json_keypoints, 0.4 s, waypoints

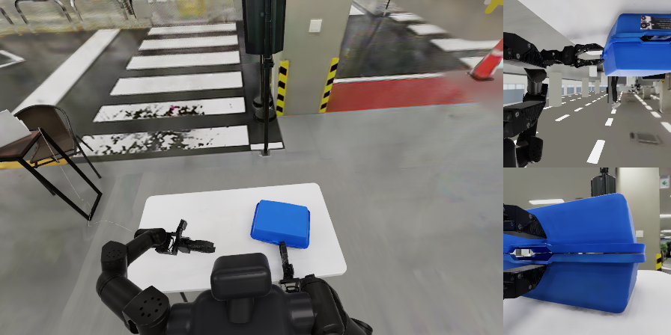R 378 -207 81, 100 5 0, 0 -1 -100, 38. L 341 145 202, -17 -99 0, -1 0 100, 46. Camera -94 -43 1268, 66 -2 -75, -6 -100 -2
{"right": {"points": [257.8, -212.9, 81.6, 377.7, -207.3, 110.2, 377.6, -207.6, 52.4]}, "left": {"points": [361.0, 262.9, 202.6, 340.9, 144.5, 235.3, 341.3, 144.6, 169.5]}}

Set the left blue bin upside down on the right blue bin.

{"right": {"points": [211.8, -199.9, 93.4, 331.8, -194.4, 121.4, 331.5, -194.5, 63.9]}, "left": {"points": [361.2, 263.1, 202.8, 341.1, 144.7, 235.6, 341.4, 144.8, 169.4]}}
